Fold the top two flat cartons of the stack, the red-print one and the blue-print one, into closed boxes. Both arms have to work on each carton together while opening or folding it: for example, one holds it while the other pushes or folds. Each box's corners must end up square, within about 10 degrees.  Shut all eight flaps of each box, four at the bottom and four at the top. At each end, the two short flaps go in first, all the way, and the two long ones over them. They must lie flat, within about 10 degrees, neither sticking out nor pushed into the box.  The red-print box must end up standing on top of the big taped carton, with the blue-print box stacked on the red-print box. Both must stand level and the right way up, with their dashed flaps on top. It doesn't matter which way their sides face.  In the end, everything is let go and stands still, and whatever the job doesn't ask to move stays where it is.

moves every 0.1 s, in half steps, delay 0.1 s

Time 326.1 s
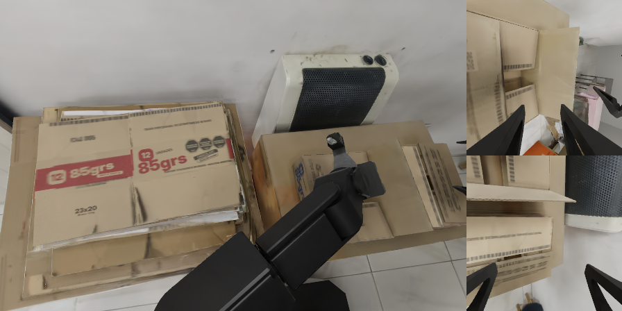C567 R648627304481586547492451587099e717563239 L593634294569565531566425509039e500601232

R479494505 L493504495
R479494505 L493504495
R479494505 L493504495
R483494504 L492504497
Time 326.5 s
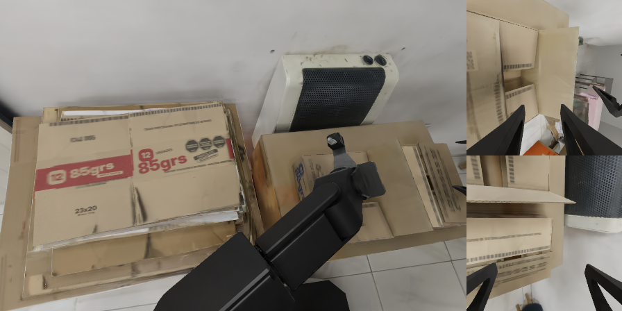C567 R647627304481586547492451587099e717564239 L593634293570565531566425509039e500601232

R492494503 L496504497
R497496504
R497496504
R497496504
R500496502
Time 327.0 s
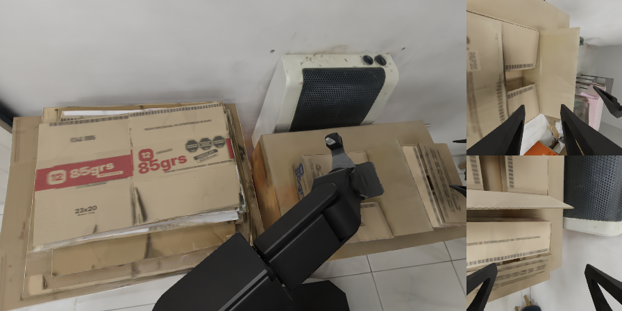C567 R645627304480586547491450586099e716564240 L592634293569565531566425509039e499601232

hold
hold
hold
R486498502504502499500 L481506493509510507461
R471496504506502497500 L461512491518520515461
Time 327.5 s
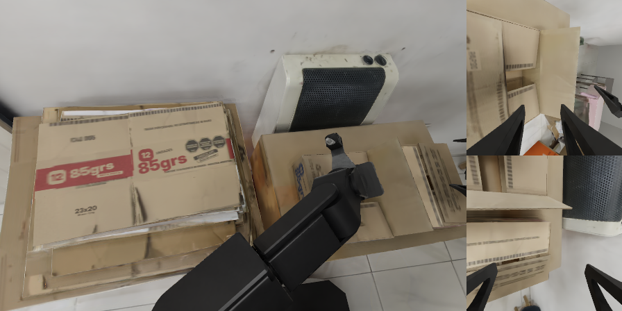C567 R645626305481585549492449586099e716564241 L592634293570565531566425507033e498600232

R454496500504498499500 L443520492521520521475
R452498500504496499500 L441512500522518519495
R457496502506498499500 L452506498522522517500
R461496503506500499500 L452508496524522517500
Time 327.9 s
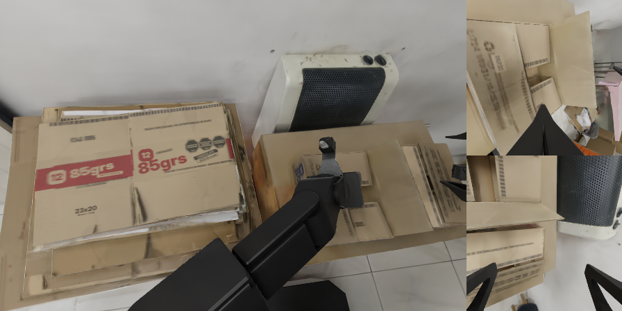C567 R638625306483583552492446584099e712567244 L583638290567568529574434486000e491595229

R458498500504498499500 L448510497522520517500
R458498500504498497500 L446512495522520517500
R457496502506500497500 L448512497522522519500
R458496500506498497500 L448512497522520519500
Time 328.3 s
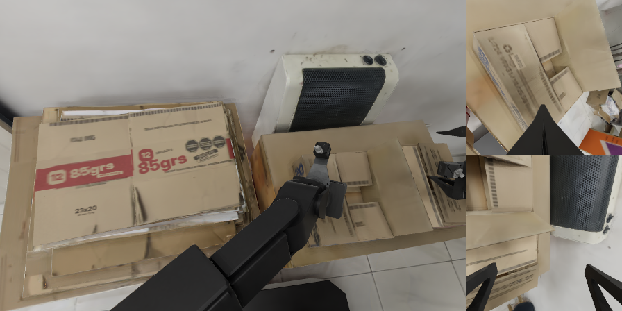C567 R631623308485581557492442581099e708570248 L574641287564571529576446464000e484590226

R458500498504498497500 L445512501524518517500
R460500501504498497500 L443514500522518517500
R462508495504498499500 L453520506520520519500
R467516490504498501500e479528507 L465522518522518519500
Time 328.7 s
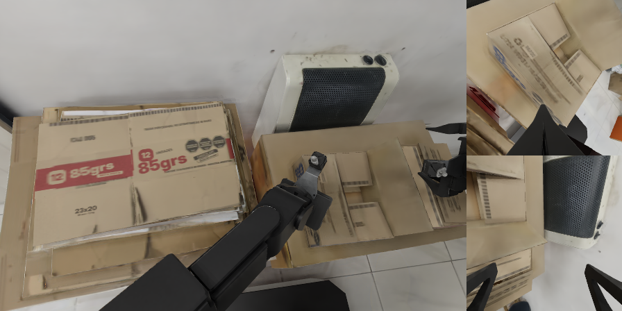C567 R623622309486578561491438578099e703572252 L566644284561573530573462444000e479585224

R470524484502498500500 L470526524524518517500
R469536476500500500500 L471530520522518517500
R467532477 L465532521520516519500
R465532475500498500500 L465528523522516519500
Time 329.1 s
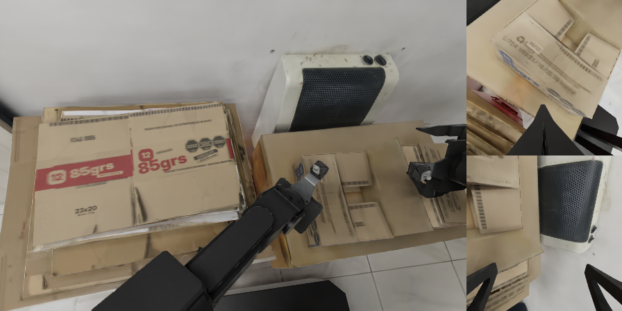C567 R618623309486575564491434575099e699576254 L562649285558574532566480427000e479583225

R467532477 L465526523522518519500
R469538474498496500500 L465528521522518519500
R477554477 L471518520513508512500
R487572478 L482506516503498504500
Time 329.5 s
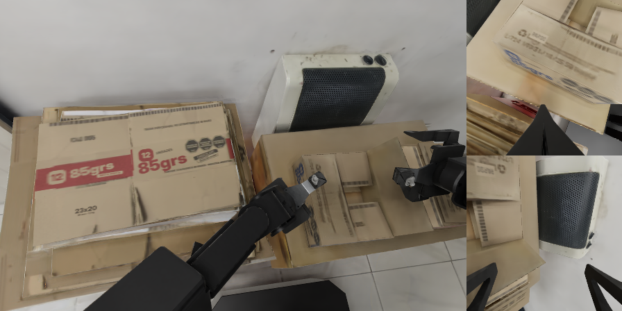C567 R612625307485572567492431572099e694581255 L558654286555576535555499417000e479582226

R495590475492500497500 L488498517
R499594480492502497500 L490496515
R502586484492502497500 L490498515
R506578487492502497500 L490498515
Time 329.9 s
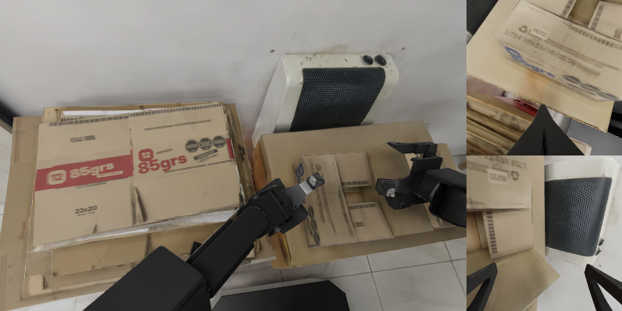C567 R609636305484572567492431572099e692586254 L558655287554576535555499417000e479582226

R510566489495502495500 L490498513
R510550489495500495500 L495498507
R506544489e496524487 L497498504
R505542491e496526487
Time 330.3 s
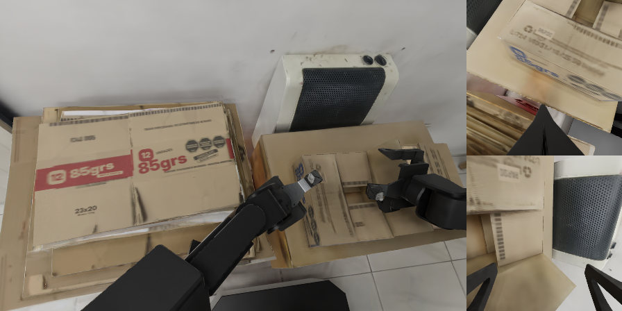C567 R609644305485573567491432572099e690590253 L557654288554576536556500417000e479581226

R504548486494502499500
R505540491
R505536491
R508538489
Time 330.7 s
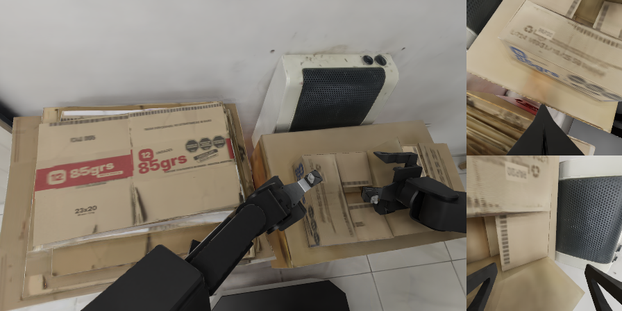C567 R609648305484573567491432573099e690592252 L557654288554576536556500417000e479581226

R506540489
R506536489494502497500
R506530489
R504524486
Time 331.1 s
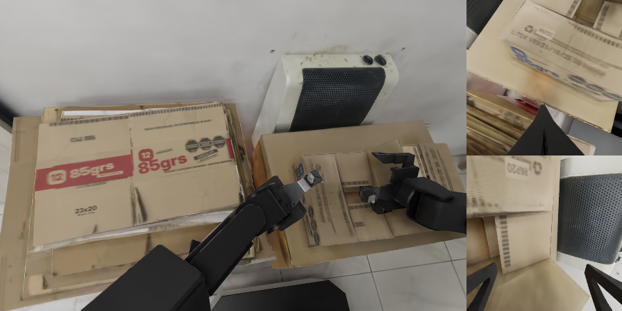C567 R609650306485573567491432573099e689593252 L557654288554576537556500417000e479581226

R506524487
R506524487
R506520489
R501510494
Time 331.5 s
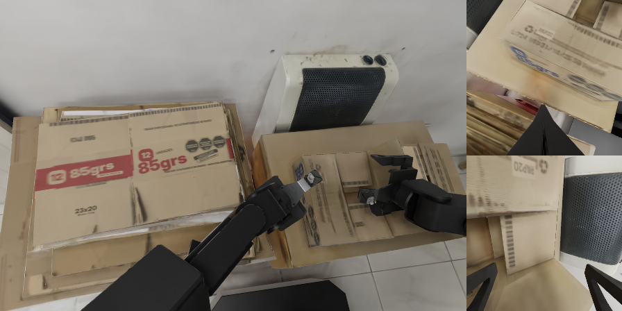C567 R610652305485574566491433574099e689594251 L557654288554576537556500417000e479581226

hold
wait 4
R499520510
R497538522
R500544528
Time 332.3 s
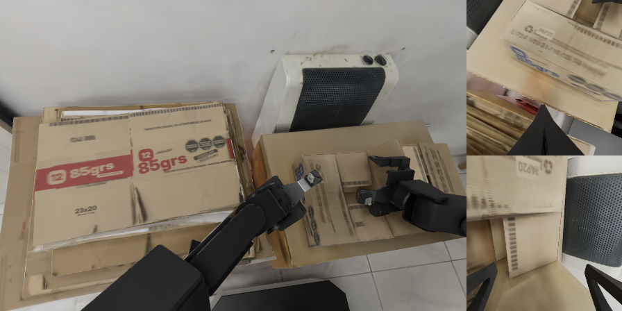C567 R609654305485574565491433574099e688595251 L557654288554576537556500417000e479581226

R502540529
R504534531
R502530531
R501518522
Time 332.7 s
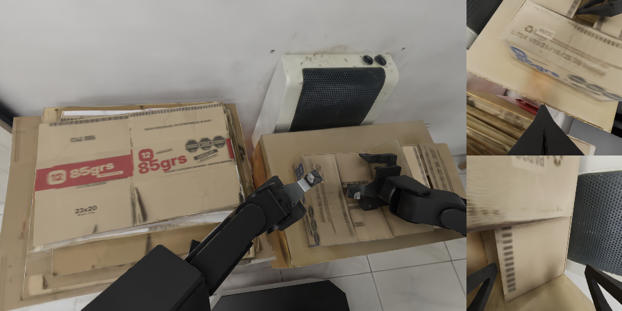C567 R609662310485575565491434574099e684597252 L557654288554576537556500417000e479581226

R502500514
R503488510
R501482508
R501478506
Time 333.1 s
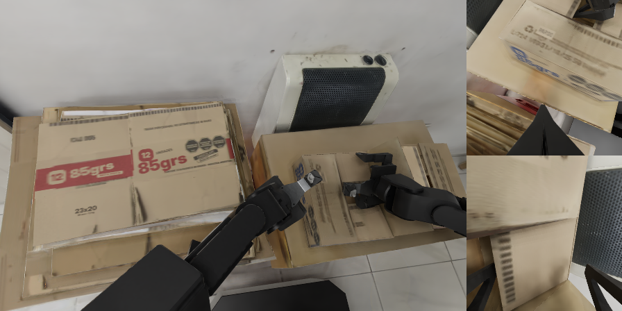C567 R609665311486575564491434575099e682598253 L557654288554576537556500417000e479581226

R501472508
R501468510
R502466512
R504464513
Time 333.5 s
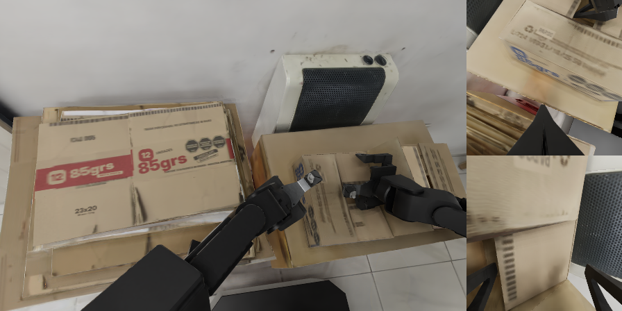C567 R608664310486575564490435575099e682597253 L557654288554576537556500417000e479581226

R506464513
R510464513
R516470516
R518474519
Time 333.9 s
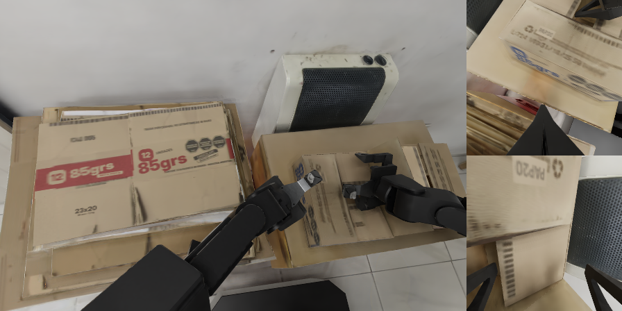C567 R606661310485575564490435575099e682597253 L557654288554576537556500417000e479581226

R520478519
R520478519
R520478519
R520478519
R514484514
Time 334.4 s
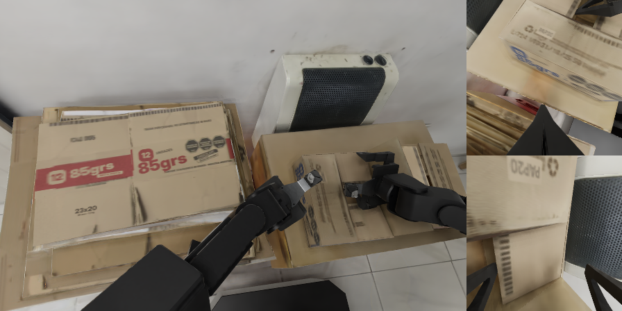C567 R607660311485575564490434575099e683596254 L557654288554576537556500417000e479581226

R505492507
hold
hold
hold
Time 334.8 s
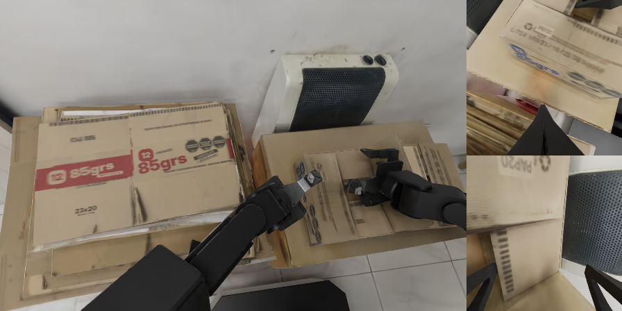C567 R608658312485574565491433574099e684595254 L557654288554576537556500417000e479581226

R502498500
R502500498
R503502496
R501504496
R501504494504500501500
R501504492508500501500
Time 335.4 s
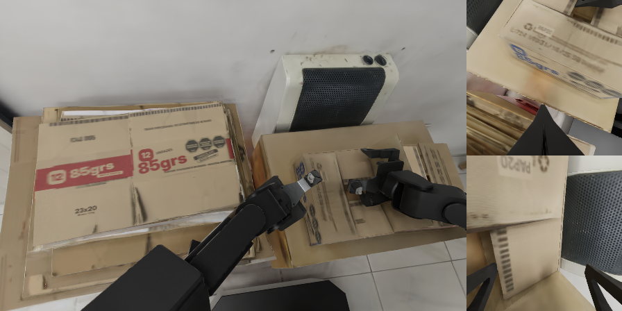C567 R608658312485574566491433574099e684595254 L557654288554576537556500417000e479581226

R504508488510498499500
R505518480506498499500
R505522475504498499500
R503520474506498499500
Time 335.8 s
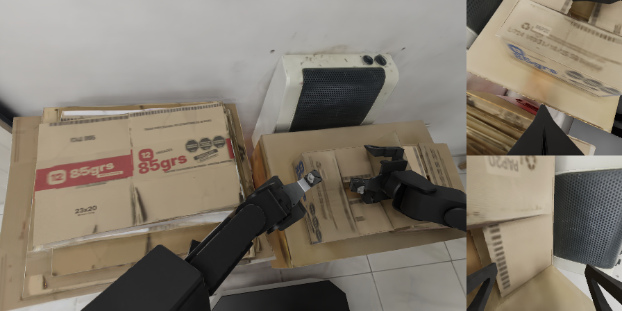C567 R609655313485568572493427568099e685596253 L557654288554576537556500417000e479581226

R501520476506498499500
R501522474506498499500
R501522476506498499500
R503522474504498499500
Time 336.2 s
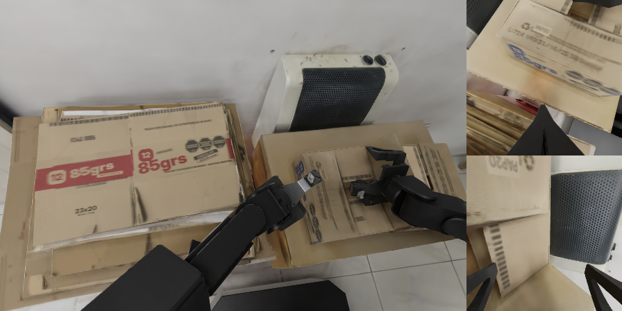C567 R609655312484563576494422562099e686597251 L557654288554576537556500417000e479581226

R503522478
R503520480
R502520482
R500520484
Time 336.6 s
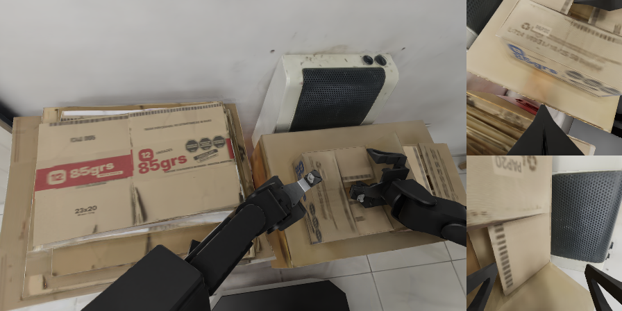C567 R609655311484561578494421561099e686598250 L557654288554576537556500417000e479581226

R502520484
R502520484
R502518486
R501508494
R500502498
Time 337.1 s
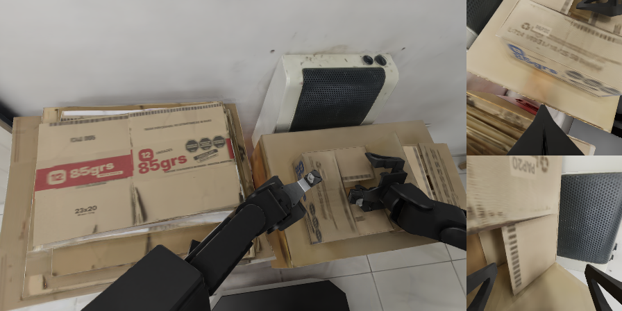C567 R609657309484562577493422562099e686599249 L557654288554576537556500417000e479581226

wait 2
R501504508
R500508514
R499510520
R497508524
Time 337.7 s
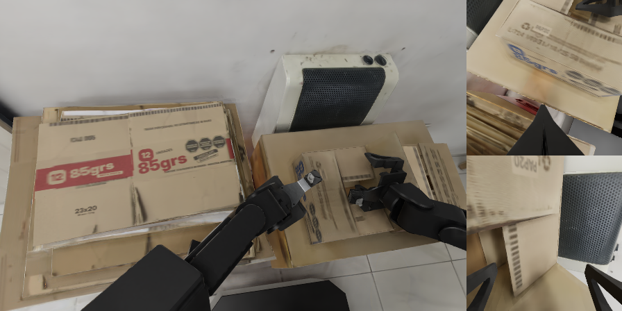C567 R610658310484562577492422562099e686599249 L557654288554576537556500417000e479581226

R491502519
R483498518
R477496519
R475494521
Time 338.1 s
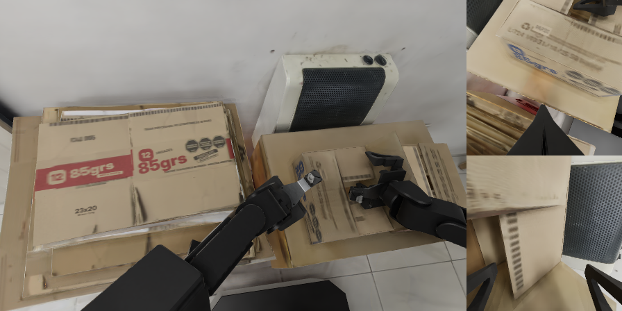C567 R612661312485563576492422563099e686599249 L557654288554576537556500417000e479581226

R475484519
R476476515
R476476513
R476480511
